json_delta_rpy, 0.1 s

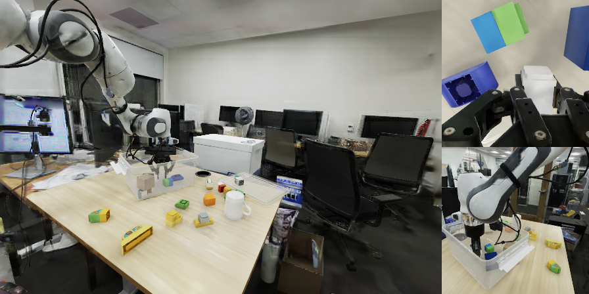R 662 137 25, 0 0 -100, -72 69 0, 32. Camera 139 -595 403, 79 56 -23, 59 -81 6

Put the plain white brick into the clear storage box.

{"arm": {"position": {"x": -0.2, "y": -0.5, "z": 5.2}, "grip": 0.48}}
